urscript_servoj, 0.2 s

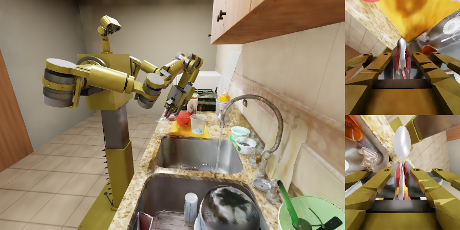R joints -20 110 -158 55 84 -100 19, 341 11 395, -41 18 -89, -71 55 44, 7. L joints -154 -108 138 -57 -65 116 -115, 396 77 393, -39 -14 -91, 72 -66 -21, 11. Camera 475 -983 763, -9 93 -34, 100 10 0
servoj([-0.3514, 1.9197, -2.7518, 0.9683, 1.4705, -1.7384, 0.3358]) # right
rq_move(233) # right
servoj([-2.6954, -1.8832, 2.4158, -0.9954, -1.1417, 2.0186, -2.0150]) # left
rq_move(221) # left

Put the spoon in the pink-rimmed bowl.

servoj([-0.3491, 1.9219, -2.7535, 0.9637, 1.4718, -1.7386, 0.3350]) # right
rq_move(192) # right
rq_move(242) # left
